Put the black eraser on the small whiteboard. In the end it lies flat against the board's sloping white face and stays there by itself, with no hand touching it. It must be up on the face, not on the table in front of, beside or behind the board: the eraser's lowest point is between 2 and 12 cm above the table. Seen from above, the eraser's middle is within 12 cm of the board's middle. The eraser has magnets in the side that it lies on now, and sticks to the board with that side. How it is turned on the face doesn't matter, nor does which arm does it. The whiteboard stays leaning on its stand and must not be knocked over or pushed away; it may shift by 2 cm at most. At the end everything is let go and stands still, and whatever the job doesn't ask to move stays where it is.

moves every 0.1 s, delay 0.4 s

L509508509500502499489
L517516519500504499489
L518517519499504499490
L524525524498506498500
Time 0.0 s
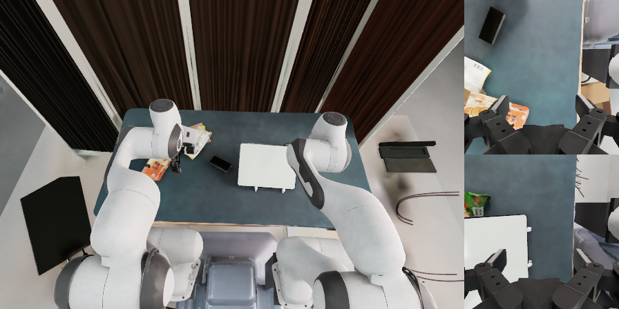C558 R575728371499600498493498400085e567640255 L448725380501600499496499400085e442640263

L528529527497507497500
L532531532497508496500
L526524526497507496500
L527526527496508496500
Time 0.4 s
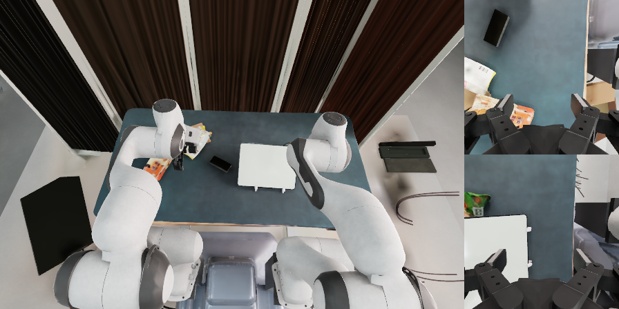C558 R575728371499600498493498400085e567640255 L450727384501600501493501400074e442639266

L527527529497509496500
L531530532497510495500
L525524525497508496500
L526527526497508496500
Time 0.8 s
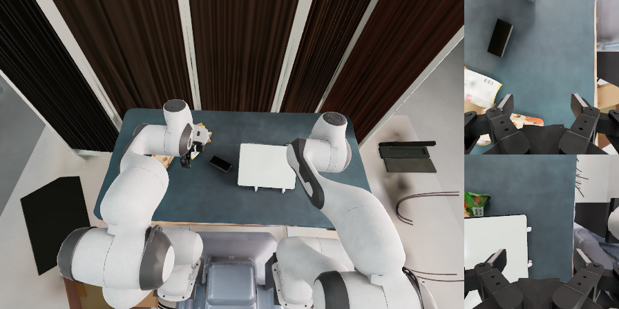C558 R575728371499600498493498400085e567640255 L457734390502600500487500401074e442635276

L526529527497509495500
L530533530497511495500
L524527524497509496500
L524531525497509496500
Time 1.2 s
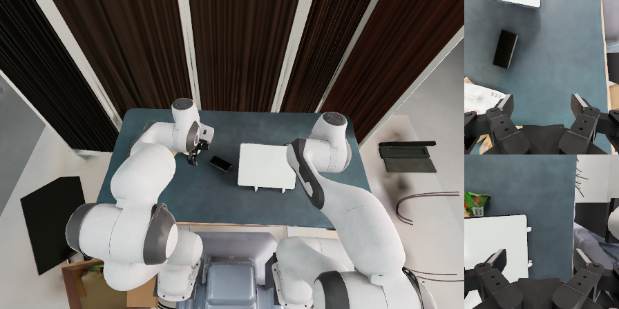C558 R575728371499600498493498400085e567640255 L463740397504600499480500402074e443633288

L525533526498509495500
L528536529498510495500
L523529522498508496500
L523533523498508496500
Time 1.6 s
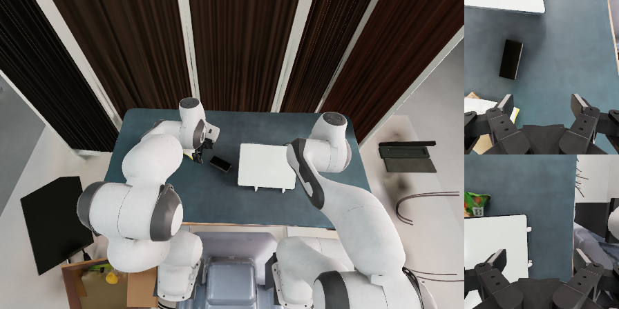C558 R575728371499600498493498400085e567640255 L469747403507600497471499404074e445633299

L524536523498509495500
L525540525498510495500
L520533520498507496500
L520537520498507496500
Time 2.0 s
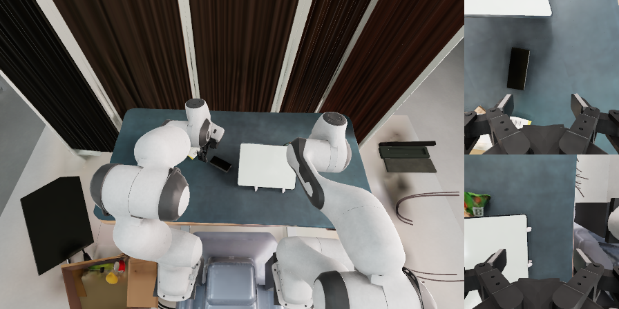C558 R575728371499600498493498400085e567640255 L475755409509599496464499407074e448634311

L520540520498507496500
L520542520499507496500
L517536516499506497500
L514535513499504497500
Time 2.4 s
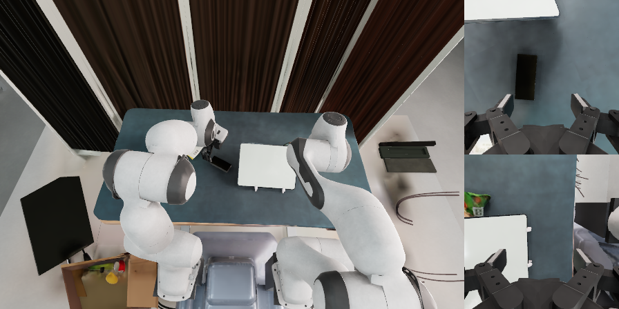C558 R575728371499600498493498400085e567640255 L480764414511599494456499410074e450637321

L512531510499502497500
L510528508499502497500
L508525507
L508522506
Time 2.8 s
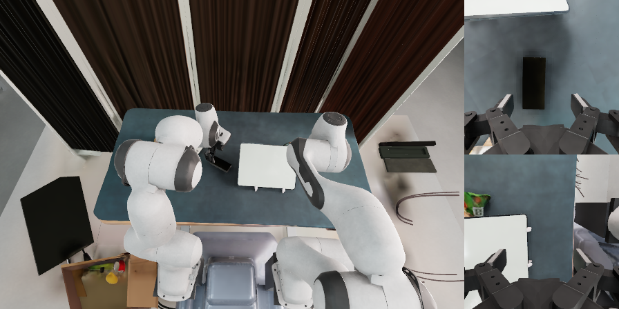C558 R575728371499600498493498400085e567640255 L483773418513599492451499413074e453640331

L508519506
L507517505
L507516505
L507516505
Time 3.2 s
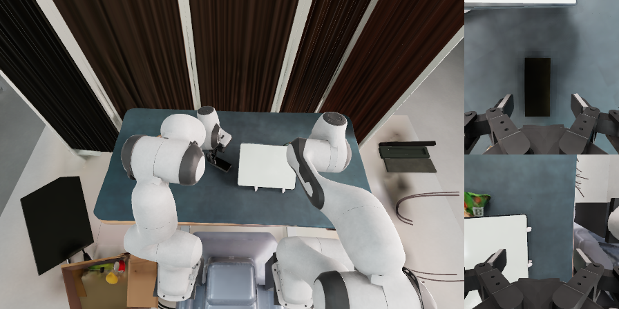C558 R575728371499600498493498400085e567640255 L485780419513599492450499413074e454643336

L507516505
L507513504
L506511503
L506508503
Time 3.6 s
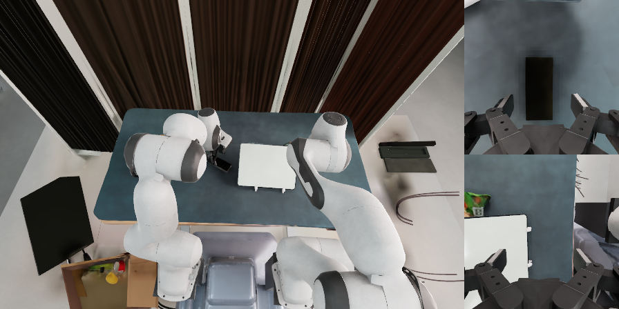C558 R575728371499600498493498400085e567640255 L485784420513599491450499414074e455645339

L506507503
L505506503
L505506503
L504506502
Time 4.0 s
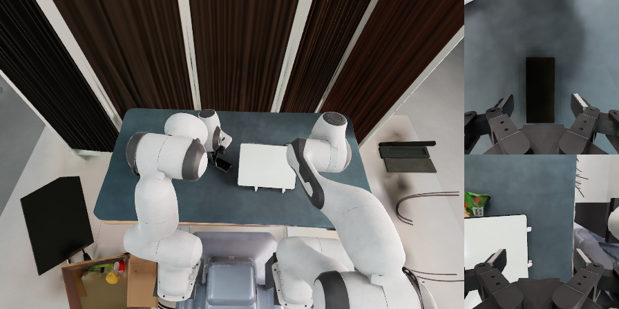C558 R575728371499600498493498400085e567640255 L485786420513599491450499414074e455646341

L503505502
L502503501
hold
hold
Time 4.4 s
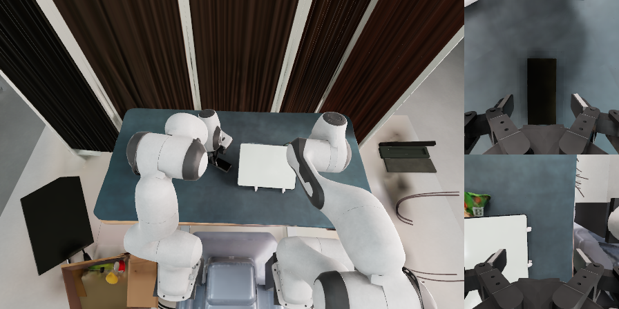C558 R575728371499600498493498400085e567640255 L486786421514599491449500414074e456646341

hold
hold
hold
hold
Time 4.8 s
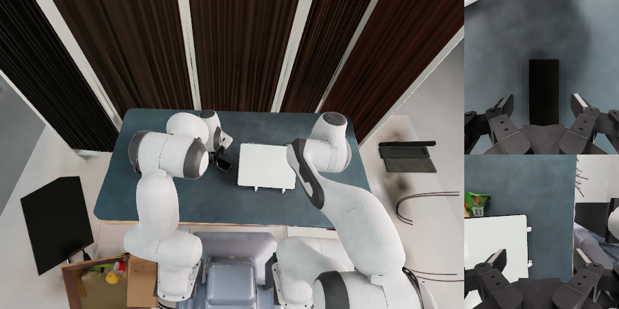C558 R575728371499600498493498400085e567640255 L487788421515598491449500414074e456647343

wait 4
L499508498
L499515498
L499520497
L499524497
L500524497
L500521498
L501518498
L501516499
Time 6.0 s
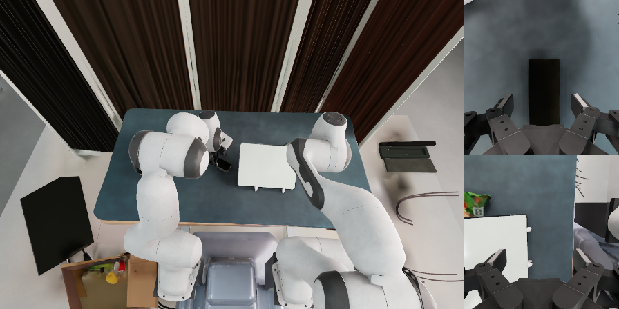C558 R575728371499600498493498400085e567640255 L487789421515598491449500414074e456648344

L500515500
L500514500
L500512500
L500509500
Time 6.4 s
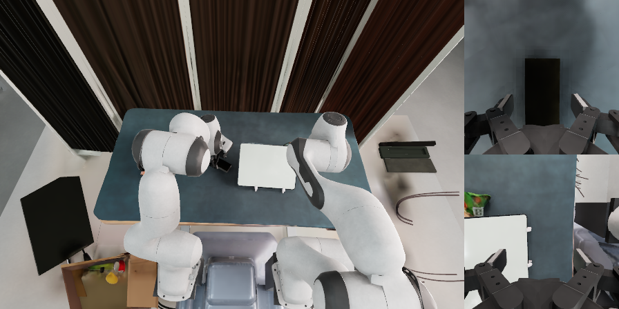C558 R575728371499600498493498400085e567640255 L487794420515598491449500414074e457650346

L501507501
L501505501
L501505501
L500505501
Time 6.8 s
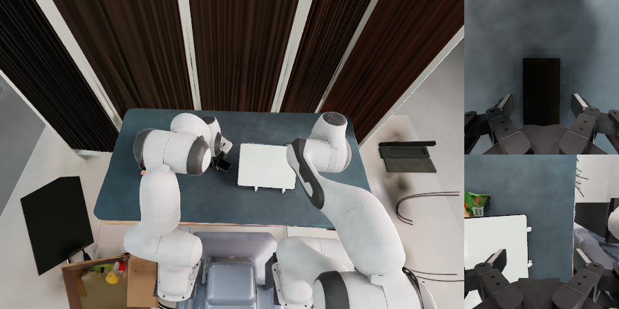C558 R575728371499600498493498400085e567640255 L487797420515598491449500414074e457651347

L500505501
L500504501
L500503501
hold
L500499502
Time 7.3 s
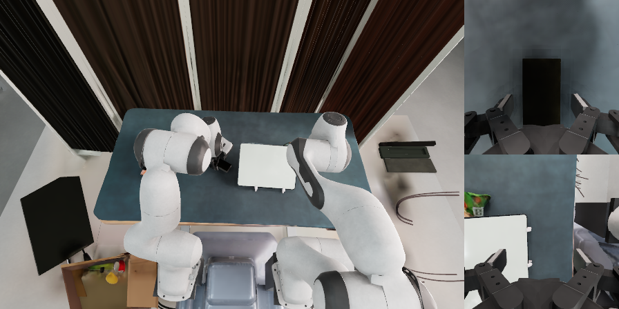C558 R575728371499600498493498400085e567640255 L487797420515598491449500414074e457652348

L500499502
hold
hold
hold
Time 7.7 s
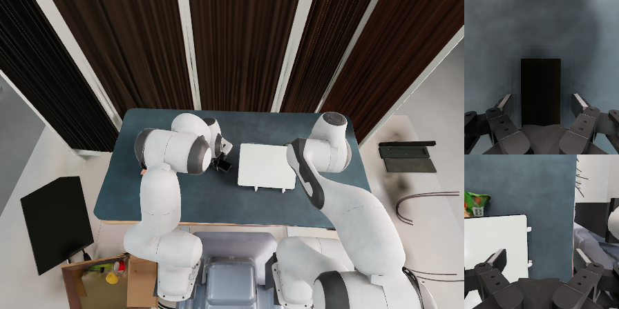C558 R575728371499600498493498400085e567640255 L487798420515598491449500414074e457652349

hold
L500500499500500500460
L500500499500500500460
L500500499500500500460
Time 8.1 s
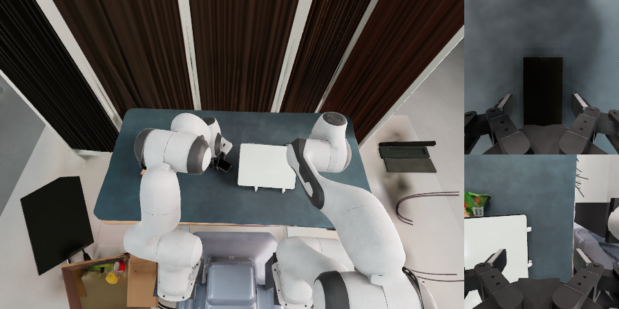C558 R575728371499600498493498400085e567640255 L487798420515598491449500414074e457652349

L500500499500500500460
L499500499500500500460
L499500499500500500460
L499500499500500500460
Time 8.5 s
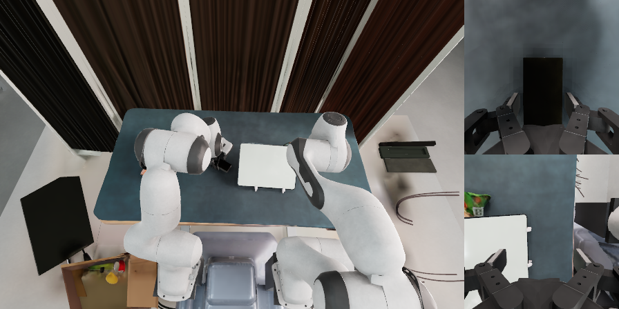C558 R575728371499600498493498400085e567640255 L487798420515598491449500414051e457652349

hold
hold
hold
hold
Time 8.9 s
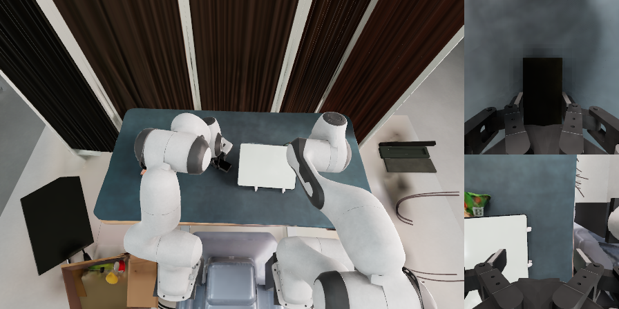C558 R575728371499600498493498400085e567640255 L487798420515598491449500414044e457652348

L500484498
L500468497
L501445493502503501490
L502425488504506502490
L503416477508511505490
L501434474507510505490
L503438465509513507490
L507448457511515508490
L511451452513518509490
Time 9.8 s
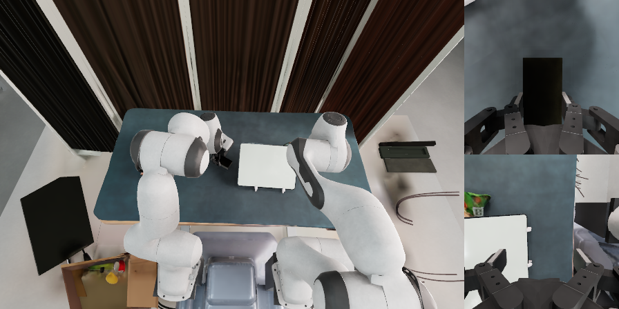C558 R575728371499600498493498400085e567640255 L488788421516598493447502415044e456648342

L518457451515519509490
L521462451516518509490
L516472460514513507490
L519479463513513506490
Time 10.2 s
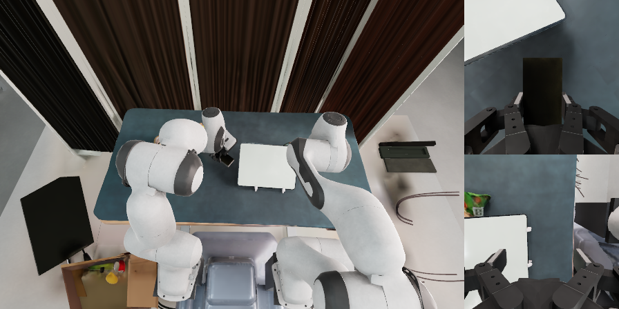C558 R575728371499600498493498400085e567640255 L491771415512599500435507424044e454639326

L522483466514514506490
L519487473512511506490
L526490474513511506490
L531491475514513506490
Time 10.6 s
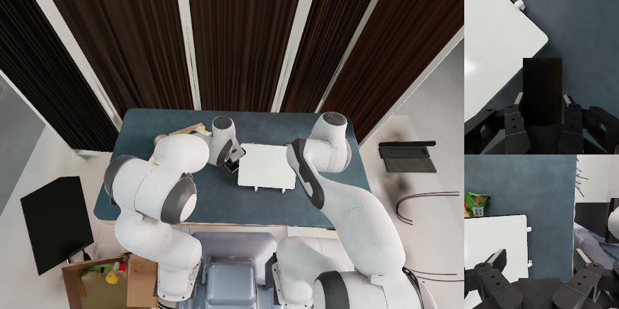C558 R575728371499600498493498400085e567640255 L498762403507599510421511439044e452634310

L527492480512510504490
L531494481513511504490
L533495484514512505490
L530495487513511504490
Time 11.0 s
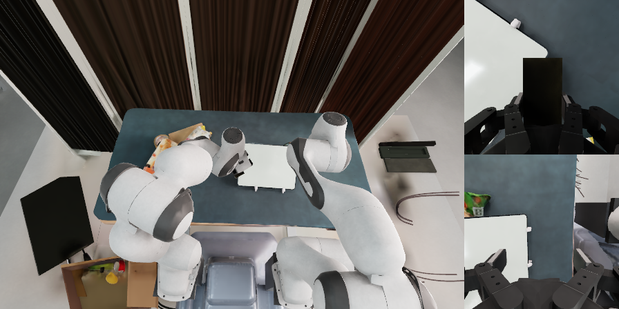C558 R575728371499600498493498400085e567640255 L506760396504598520413513453044e452633303

L534499491512511504490
L537502497512512504490
L537504501511511503490
L543508507509510502490
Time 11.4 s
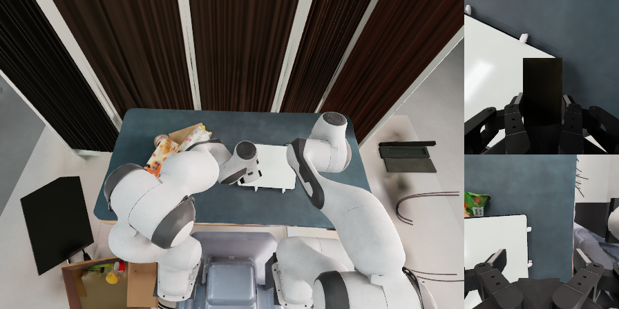C558 R575728371499600498493498400085e567640255 L516760390503595530406513467044e454633302

L548512513508510502490
L548514516508510502490
L538513515506507501490
L531515517504503501490
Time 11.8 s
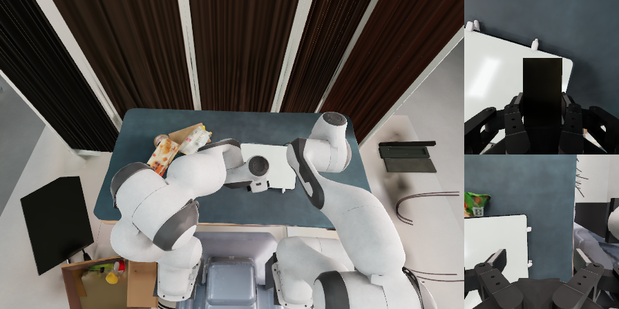C558 R575728371499600498493498400085e567640255 L526760387503591541402511482044e456634303

L524514518503501500490
L520513519
L518511517
L515510515503499500490
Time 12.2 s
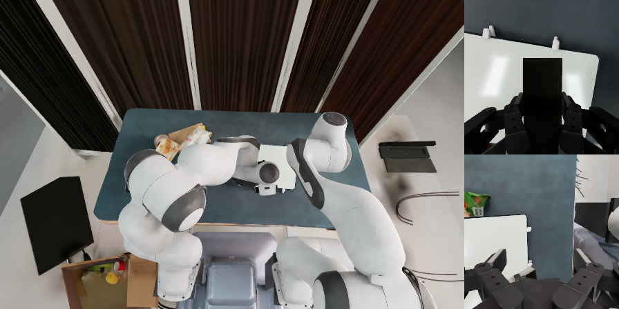C558 R575728371499600498493498400085e567640255 L538763389506588547401510494044e460636313

L513508513503499500490
L512507511503499500490
L511506510504499500490
L511505510504499500490
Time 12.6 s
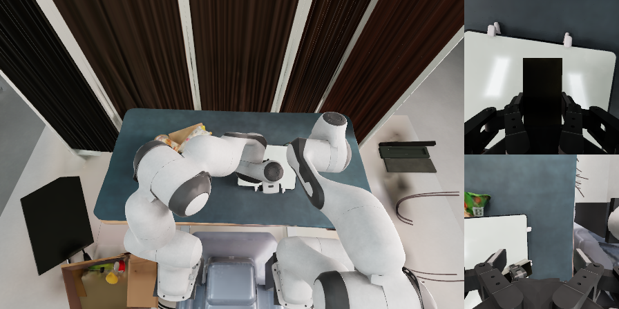C558 R575728371499600498493498400085e567640255 L542766393507588547401510496044e462638322

L510505510504499500490
L508504509504499500490
L506502508504499500490
L505501507503498500490
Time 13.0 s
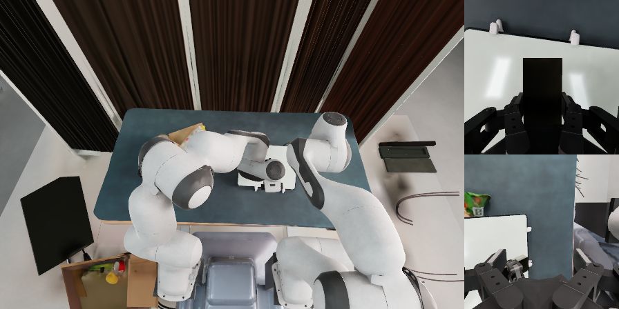C558 R575728371499600498493498400085e567640255 L545768395507588547401510497044e463640326

L504500506503498500490
L503500506503498500490
L503500505503498501490
L503501504503499500490
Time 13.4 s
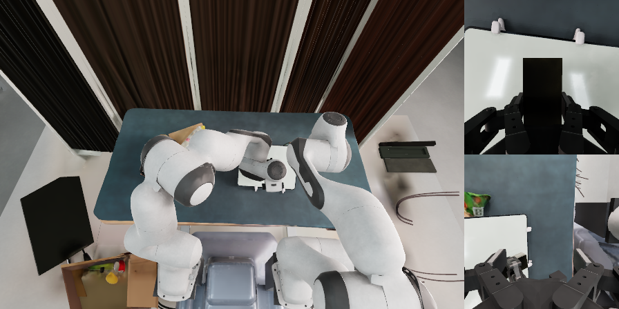C558 R575728371499600498493498400085e567640255 L546769396508588547401510497044e464641328

L503501502
L502501501
hold
hold
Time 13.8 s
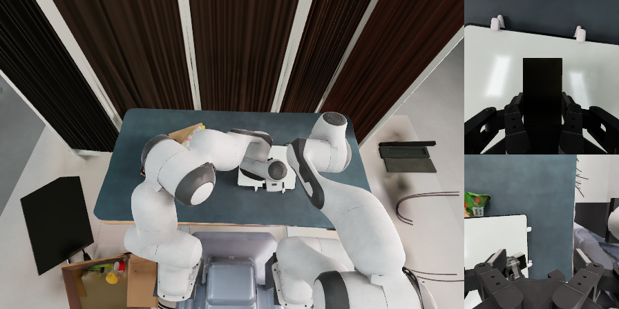C558 R575728371499600498493498400085e567640255 L547769397507587548401510497044e464641328

hold
hold
hold
hold
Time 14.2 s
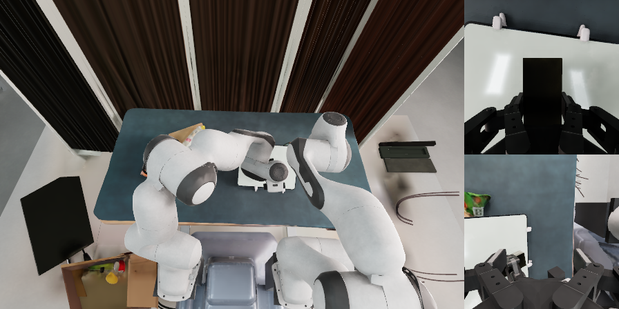C558 R575728371499600498493498400085e567640255 L548770397507587549401510496044e465642329

L499503503
L500507506500499500490
L500510508
L501512509
L502512509500500501490
L502511508
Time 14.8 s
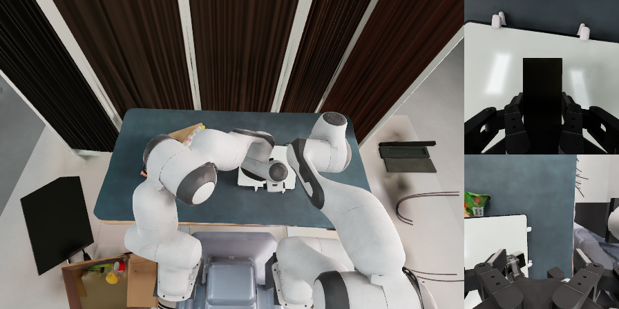C558 R575728371499600498493498400085e567640255 L547770397507587550401510496044e465642329

L503509507
L503509506
L503506504
L503504503
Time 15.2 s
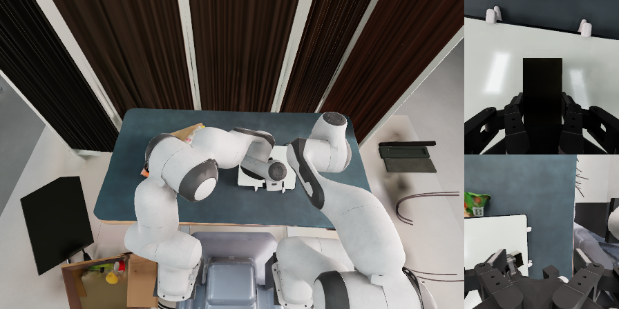C558 R575728371499600498493498400085e567640255 L547772400506586550401510496044e466643332

L502501501
L502500500
L502500500
L502500500
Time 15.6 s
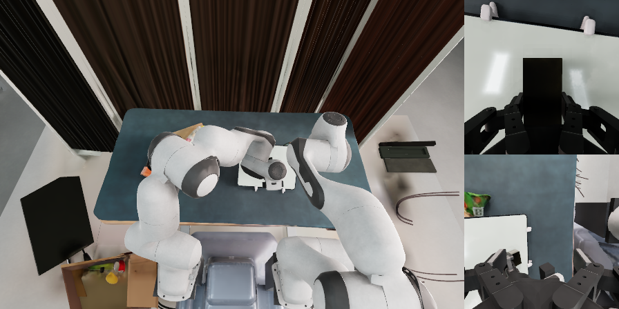C558 R575728371499600498493498400085e567640255 L547775401506586550401509496044e466645334

L502500500
hold
L501500500500500499518
L500500500500500500518
L500500500500500500518
L500500500500500500513
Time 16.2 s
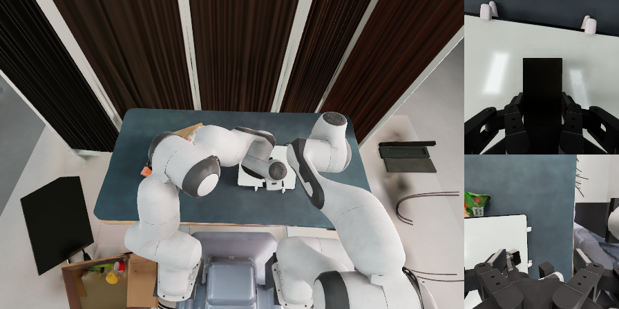C558 R575728371499600498493498400085e567640255 L547775402506586550400509496044e467645335

hold
hold
hold
hold
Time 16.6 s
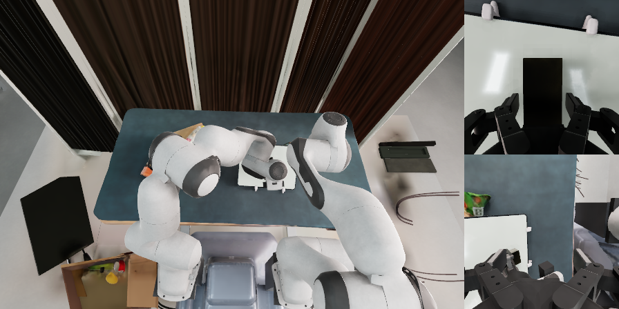C558 R575728371499600498493498400085e567640255 L548775402506586550401509496061e467645335

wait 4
L499486487500500500523
L498471475500500500523
L498448469500500500522
L494427466500500501510
L488435475
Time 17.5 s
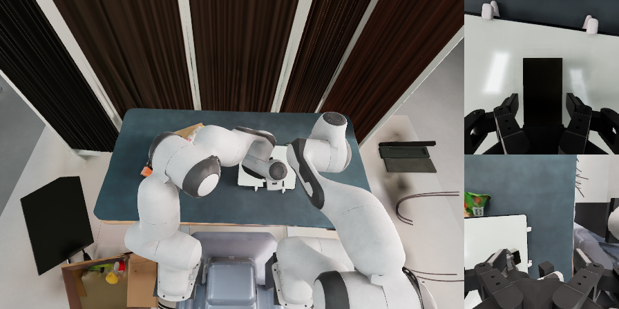C558 R575728371499600498493498400085e567640255 L548775402506586550401509496062e467645334

L481453484503501502500
L478477490503500503500
L479495492
L484502494498500503500
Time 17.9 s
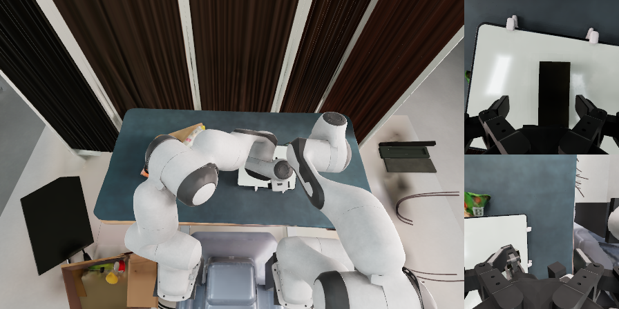C558 R575728371499600498493498400085e567640255 L552765395508588548401512495085e466641327

L487501496
L490498497
L494495498
L497494498
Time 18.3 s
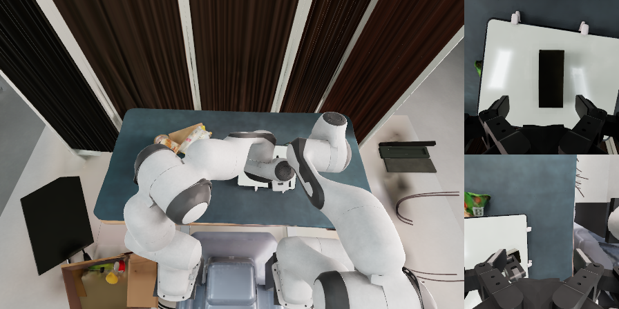C558 R575728371499600498493498400085e567640255 L550756393507586551401511495085e463637317

L499494497
L500496498
hold
hold
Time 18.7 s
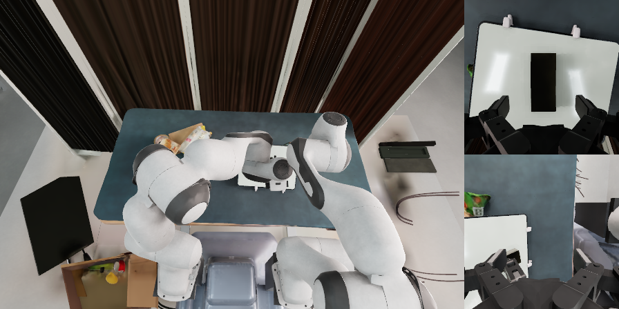C558 R575728371499600498493498400085e567640255 L547757393505587549401509495085e462637316

L502502501
L502502501
L502502501
L502502501
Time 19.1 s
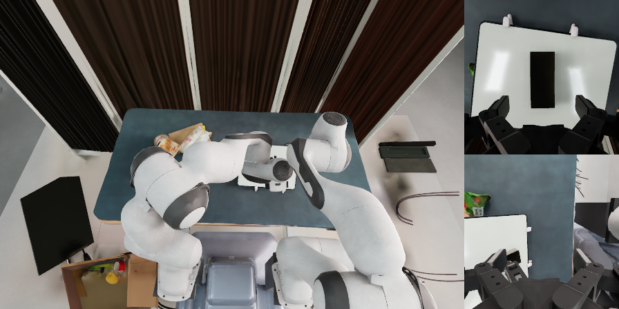C558 R575728371499600498493498400085e567640255 L547755392505586550400509496085e461636314

L502502501
L502502501
L502502501
L502502501
L502502501
L502502501
L502502501
L502502500
L502502500
L502502500
L502501500
L502500501
L502499501
hold
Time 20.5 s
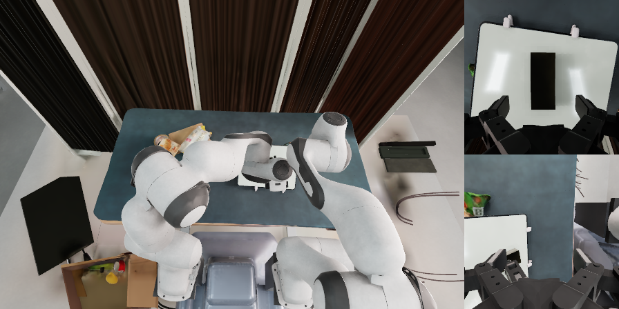C558 R575728371499600498493498400085e567640255 L547756392506587550401509495085e462636315

done
